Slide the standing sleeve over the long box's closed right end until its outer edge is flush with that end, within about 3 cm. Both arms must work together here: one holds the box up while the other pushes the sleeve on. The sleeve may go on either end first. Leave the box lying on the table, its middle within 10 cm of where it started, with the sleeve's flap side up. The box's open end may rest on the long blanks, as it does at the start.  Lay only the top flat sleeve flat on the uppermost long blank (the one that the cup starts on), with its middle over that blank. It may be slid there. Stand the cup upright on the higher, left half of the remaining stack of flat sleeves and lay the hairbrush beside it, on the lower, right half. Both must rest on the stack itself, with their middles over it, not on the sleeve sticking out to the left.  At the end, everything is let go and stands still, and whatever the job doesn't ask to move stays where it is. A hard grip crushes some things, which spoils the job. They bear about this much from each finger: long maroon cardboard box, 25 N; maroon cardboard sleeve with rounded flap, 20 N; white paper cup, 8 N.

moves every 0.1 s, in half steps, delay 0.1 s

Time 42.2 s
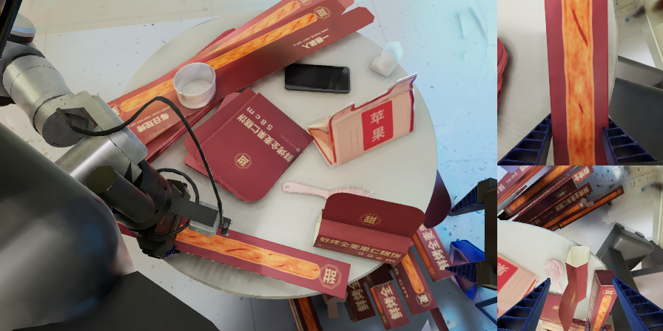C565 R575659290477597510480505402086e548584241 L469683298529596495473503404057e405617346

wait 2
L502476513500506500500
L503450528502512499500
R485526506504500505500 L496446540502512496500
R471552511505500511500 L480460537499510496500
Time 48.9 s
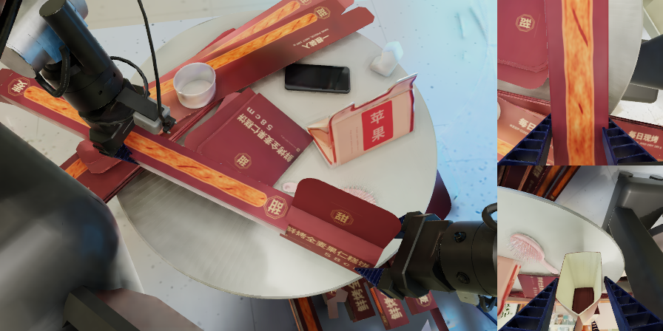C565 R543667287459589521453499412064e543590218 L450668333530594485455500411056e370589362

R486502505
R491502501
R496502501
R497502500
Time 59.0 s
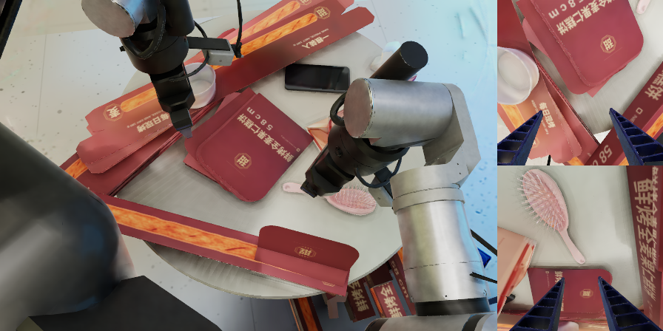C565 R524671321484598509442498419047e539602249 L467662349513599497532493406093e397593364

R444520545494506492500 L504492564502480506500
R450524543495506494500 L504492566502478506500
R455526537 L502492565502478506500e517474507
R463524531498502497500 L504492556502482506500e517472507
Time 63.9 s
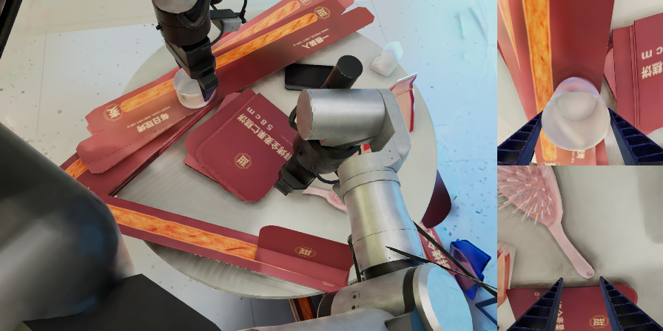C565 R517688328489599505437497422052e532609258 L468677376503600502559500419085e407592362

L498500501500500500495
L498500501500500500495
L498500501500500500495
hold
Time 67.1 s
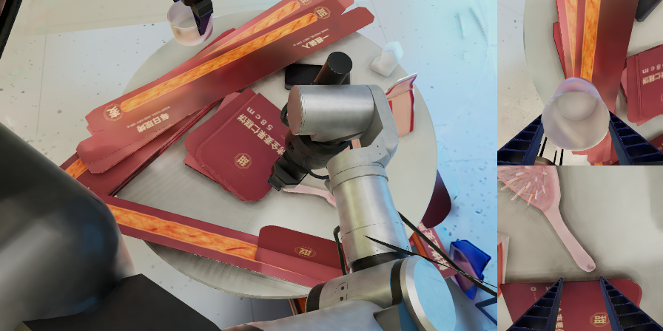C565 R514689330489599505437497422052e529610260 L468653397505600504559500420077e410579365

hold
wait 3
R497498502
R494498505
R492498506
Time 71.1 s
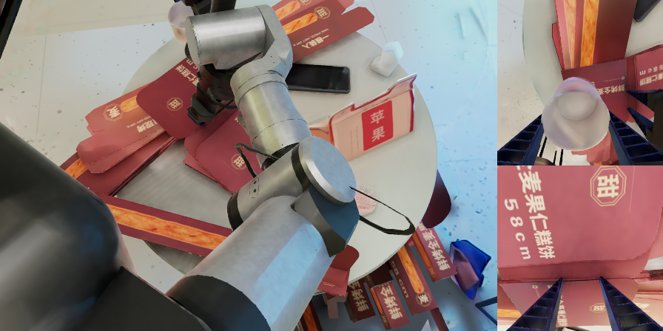C565 R477682360486599510431498427052e508605288 L468653397505600504559500420077e410578365

R490502507501502502500e507486507
R499500508
R500502503
hold
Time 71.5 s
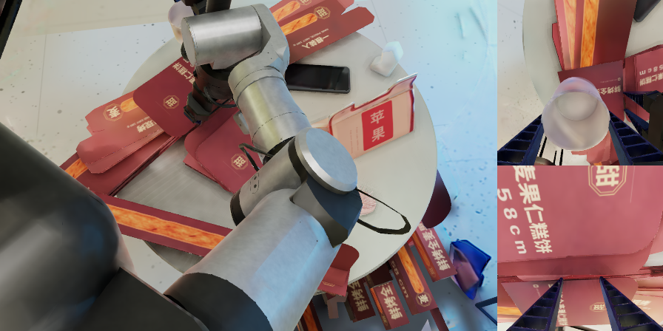C565 R475682361486598511431498428052e508603289 L468653397505600504559500420077e410578365

hold
hold
hold
R517480490501500502516
R536460474501498502516
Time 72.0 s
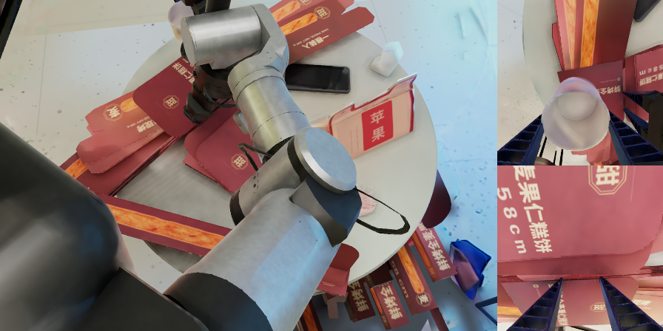C565 R475682361486598511431498428055e509603289 L468653397505600504559500420077e410578365

R545454470500498500510
R544470466500494500500 L505506476501502502500
R552484460499490498500 L513510453504502505500
R556492455498488497500 L512516442502502506500
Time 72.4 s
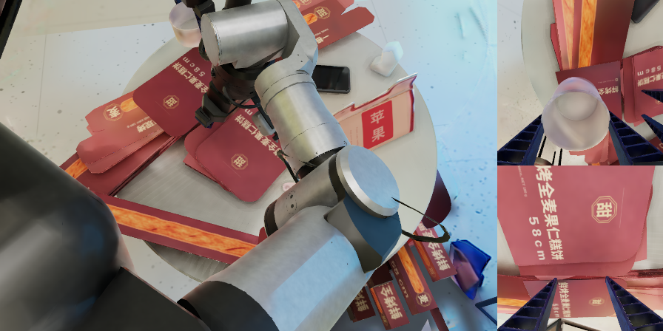C565 R484675355485598511433498425068e519602283 L469653394505600505560501420077e410579365

R553490457500488497500 L509518441502502506500
R556492455500488497500 L508520443502502506500
R556494455498488497500 L511518440502504506500
R554494456498488497500 L511518443502502506500
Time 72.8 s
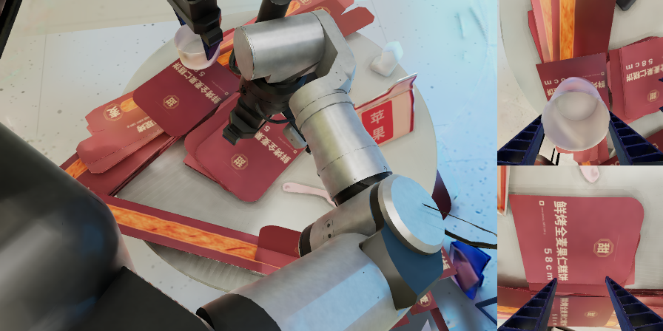C565 R496673346487599509440500420068e527601275 L472656383502600506560504420077e411581365

R557494456499488498500 L511518443502502506500
R559496455499488498500 L511518443502502506500
R560496457499488496500e524502458 L509516441502502506500
R560498457499488496500e521502460 L509516441502502506500e526498491
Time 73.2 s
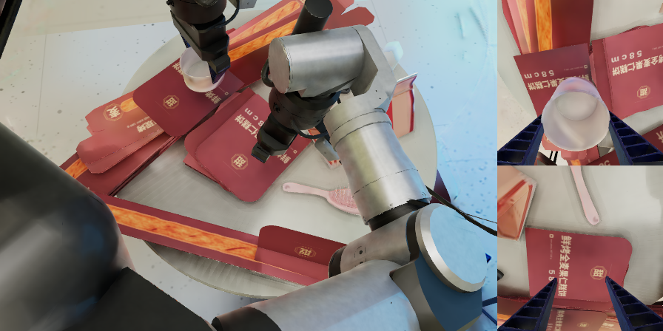C565 R508672338488599507448500415068e534599268 L475659372498600508560507420077e414583363

R558500461499490498500 L511516443502504506500e527494490
R562502463498486497500 L514516448502504506500
R564504466498484497500 L516520447502502506500
R564506466498486497500 L515520452503500508500
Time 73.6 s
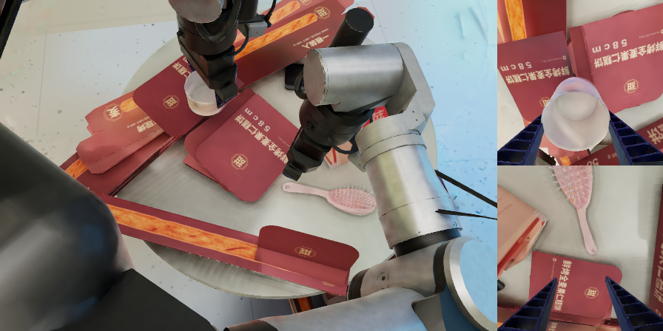C565 R519672330490599505458501409068e538598261 L477662360495599509558510420077e420583360

R567510469499484496500 L518524457502502506500
R566512472498484494500 L524528461504502505500
R562512473496486495500 L523528466e540502474
R539508482499492498500 L515518479e527494483
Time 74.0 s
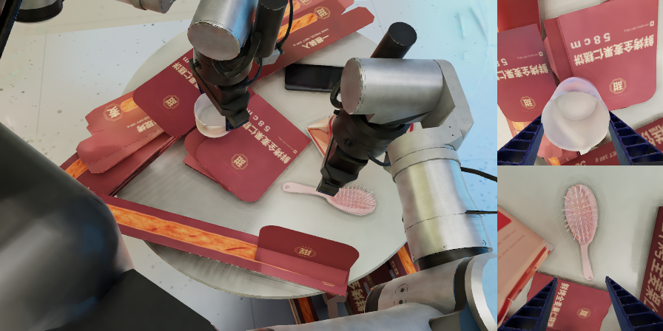C565 R532674324493600503469501405068e540596257 L482667351491599510558513419077e427586355

R533506488499494498500e500504493 L512516489502500503500
R532506487499492498500e499506496 L514518485
R531506485499494498500 L515518484501500504500
R526506488499494498500 L510514493
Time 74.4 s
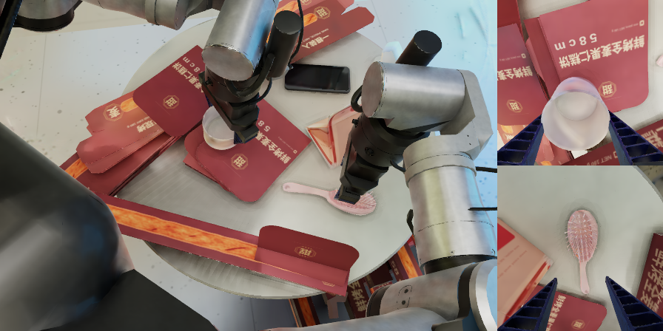C565 R539676322494600502475501403068e541596256 L485670348490599511558515420077e432586352

R523504491 L509512491
R518502494499496498500 L506510495
R516500495 L505508494
R514500495500498500500 L505508496e511492492
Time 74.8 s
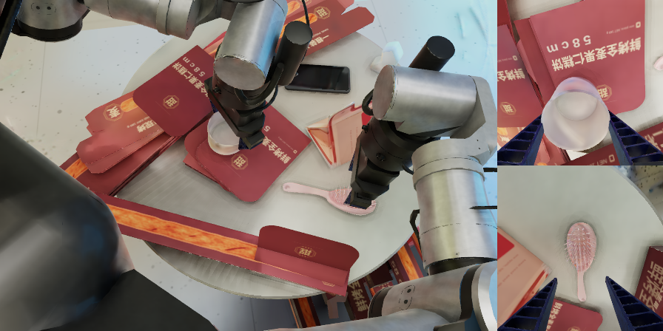C565 R543677320495600501479500402068e541596256 L487672346489599511558515420077e435587349

R513502493500498500500 L505508496e513490491
R514502495502498499500 L503506498504502502500
R514502495500496497500 L504508495
R509500496 L502506496
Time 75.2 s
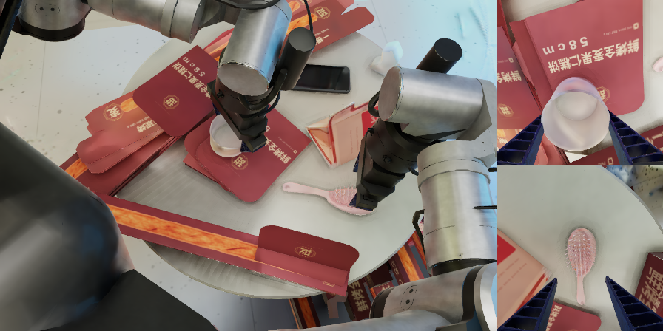C565 R545677320496600501481501402068e541596256 L488673345488599512557516420077e437586348

R505500496
hold
hold
hold
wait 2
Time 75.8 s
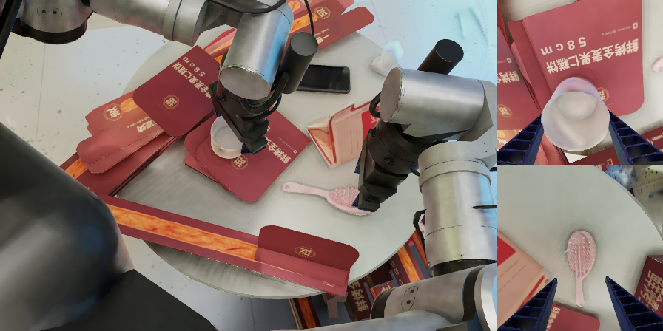C565 R546677319496600501482501402068e541596256 L488674345488599512557517420077e438586347

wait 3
R502530499 L500504500
R505560496 L497510500
R500564493497502502500 L496512501498498501500
R499550496 L496514501
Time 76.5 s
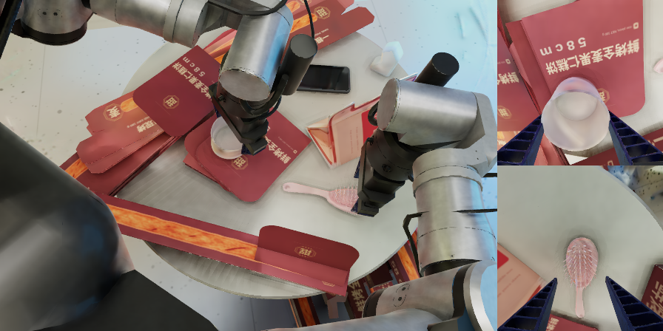C565 R547684319496600501482500402068e540598256 L488675345488599512557517420077e438587347

R498542501 L496514501
R498526501 L494516499
R499510498 L496516501
R498502501500500500494 L497510500498500501519
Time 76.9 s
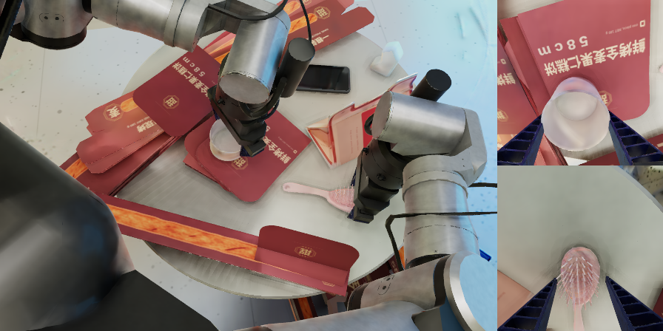C565 R547691318496600500481499402068e538600258 L487678345488599512557517420077e437588347

R498502501500500500494 L499504498498500501519
R498502501500500500488 L500500500500500500512
R498500501500500500488
R498500501500500500488
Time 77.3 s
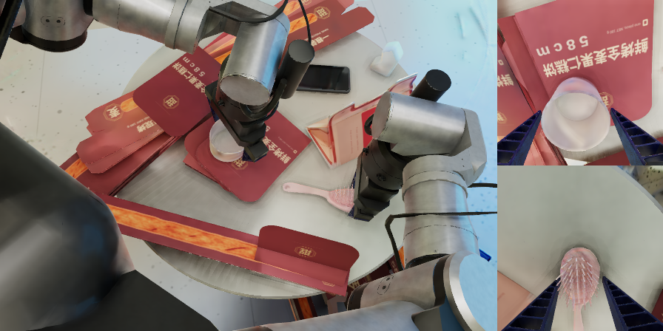C565 R547691318496600500482499402056e538601258 L487678345487599512557517420095e437589346

R498500501500500500489
R498500501500500500490
R498500501500500500494
R498500501500500500494
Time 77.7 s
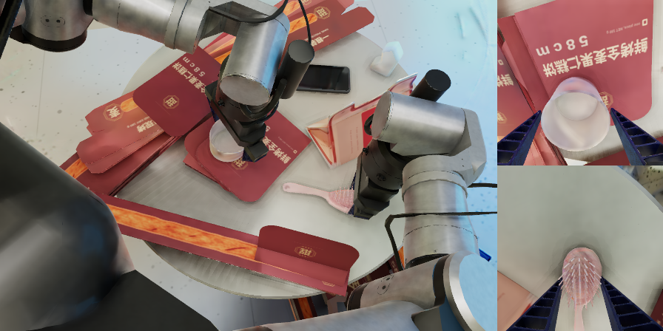C565 R547691318496600500481499402052e538600258 L487678346487599512557517420095e437588346

R498476501500500500494 L503460498
R500450500500500500504 L506420495
R504434502 L496404508497500492500
R504434505 L475412520495500489500
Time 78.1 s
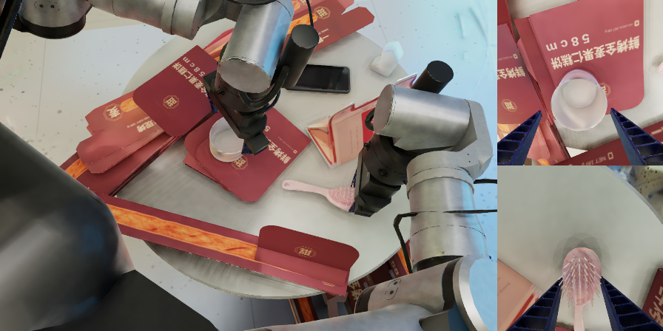C565 R546685318496600499481499402052e539598257 L487669345488599511558516420095e435584350

R502434503 L453420534495502489500
R504434502 L449422532495504486500
R504460502e505492494 L451434531496502488500
R502484503e500502497 L458446523496500491500
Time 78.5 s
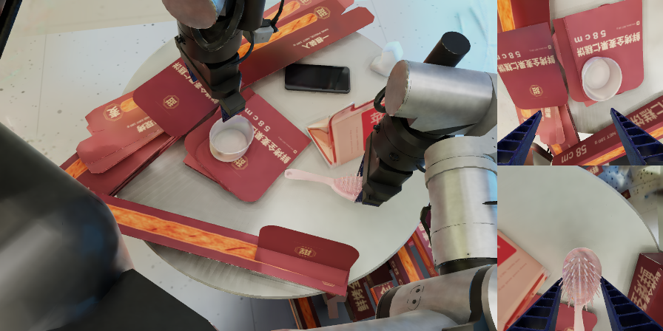C565 R547673318496600500481499402052e542594256 L478652353496600508559509419095e421575361

L467454519494500492500e443462524
L479472512496502495500e465468513
L484476512499502496500
L481476508
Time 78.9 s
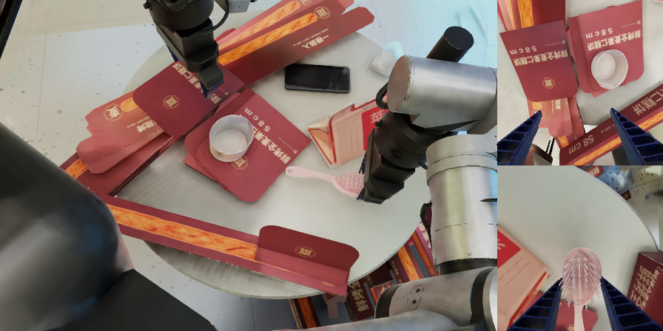C565 R547672319496600500481499402052e542594256 L471645356501600505559504419096e410569366

L485474513499500496500
L489480508
L490484507499502496500
L492488503
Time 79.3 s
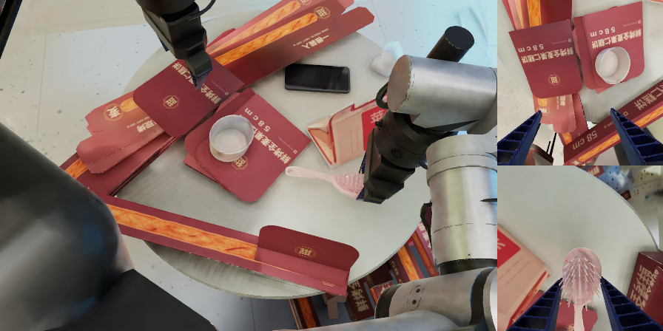C565 R547672319496600500481499402052e542594255 L468640359503600505559502419096e405567368

L494490502
L494490502
L494490505499500498500e487482502
L495490504e487482502
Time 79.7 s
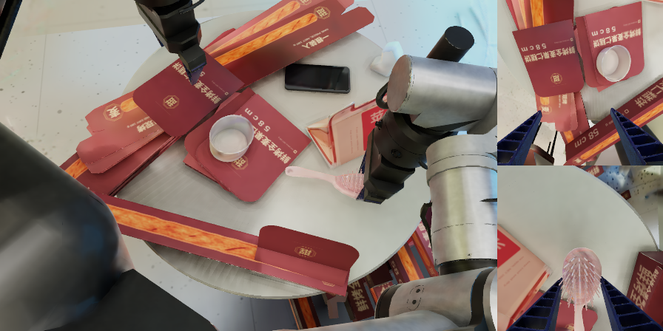C565 R547672319496600500481499402052e542594255 L467639360504600504559501419096e403565368

L495492504
L497496500
hold
hold
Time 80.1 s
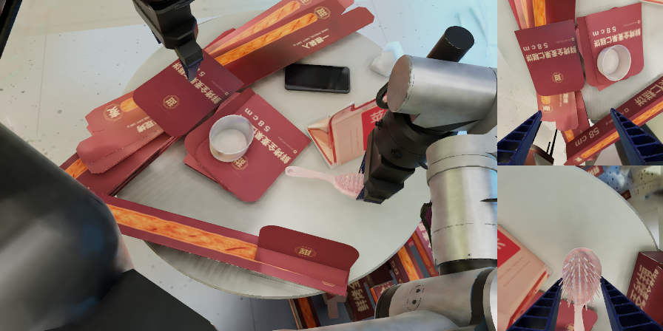C565 R547672319496600500481499402052e542594256 L466638360505600504559501419096e402563368

hold
R483500510503486500500
R464498519506470501500
R452496525507464503500
R452494530508464504500
R452496530507462503500
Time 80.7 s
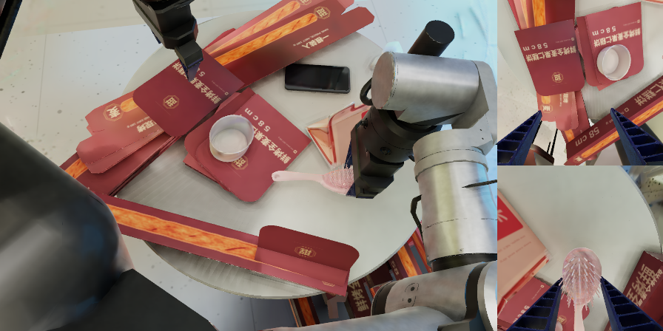C565 R540672322494600502501502400052e541595257 L466637360505600504559501419096e402563368

R452496530507464503500
R453498531507464503500
R455502533507464503500
R455508537505464504500
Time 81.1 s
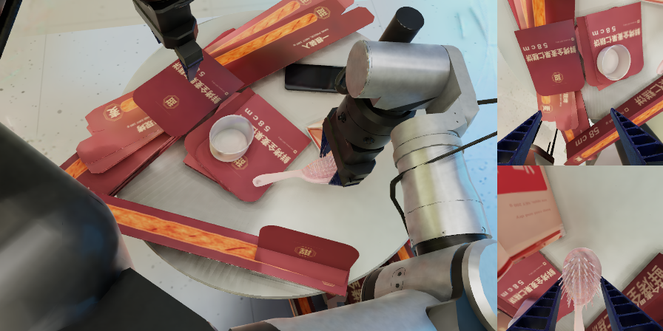C565 R531671327491600505527507404052e539595261 L466637360505600504559501419096e402563368

R458510538505464504500
R459514542507466503500
R460518544507466503500
R461522545507466503500
